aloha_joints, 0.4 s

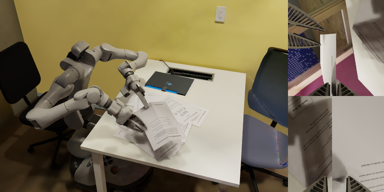R joints -97 -77 49 -131 -5 -5 67, 525 -300 153, 71 24 -67, 57 37 73, 25. L joints 5 46 75 -149 59 29 -59, 497 -154 195, 69 -66 -29, 19 56 -81, 9. Camera 932 -1404 1175, -28 78 -56, 94 34 0
[0.091, 0.794, 1.307, -2.596, 1.025, 0.499, -1.031, 0.08, -1.696, -1.343, 0.858, -2.279, -0.087, -0.081, 1.169, 0.21]

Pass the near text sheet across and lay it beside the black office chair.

[0.178, 0.841, 1.221, -2.547, 0.996, 0.510, -0.976, 0.00, -1.698, -1.344, 0.857, -2.280, -0.089, -0.081, 1.167, 0.22]
